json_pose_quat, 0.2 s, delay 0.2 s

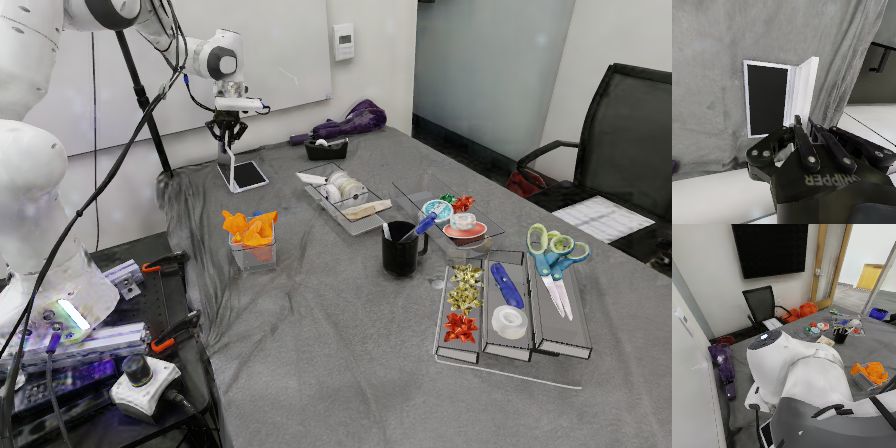R 422 501 115, -25 -2 -97, -97 -5 25, 10. Camera 246 -732 618, 33 75 -57, 89 -44 -7
{"arm": {"position": [0.422, 0.501, 0.115], "rotation": [0.094, 0.719, -0.683, -0.087], "gripper": 0.010}}

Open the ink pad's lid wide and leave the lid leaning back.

{"arm": {"position": [0.414, 0.477, 0.115], "rotation": [0.083, 0.780, -0.617, -0.067], "gripper": 0.000}}
